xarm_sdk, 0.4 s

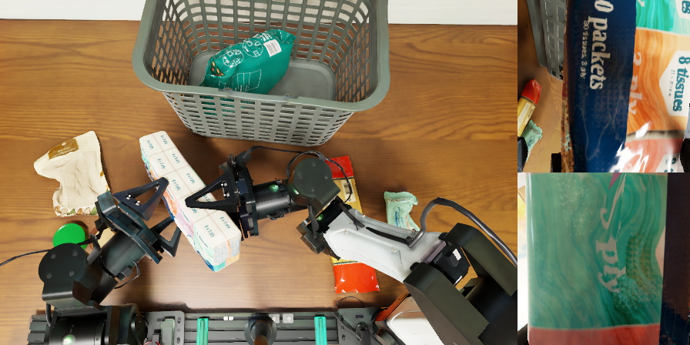R 184 104 224, -23 97 1, -36 -7 -93, 70. L 214 153 202, 78 -60 -16, 32 16 93, 95. Camera 61 29 788, 33 -4 -94, -2 -100 3
right.set_servo_cartesian([184.2, 104.3, 224.4, -89.1, 21.3, 13.6])
right.set_gripper_position(555)
left.set_servo_cartesian([213.7, 153.4, 202.0, 99.7, 18.5, 55.4])
left.set_gripper_position(749)

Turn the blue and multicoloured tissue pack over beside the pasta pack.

right.set_servo_cartesian([185.3, 101.7, 221.7, -91.2, 20.1, 12.2])
right.set_gripper_position(236)
left.set_servo_cartesian([180.3, 179.2, 213.0, 101.7, 16.3, 54.9])
left.set_gripper_position(786)
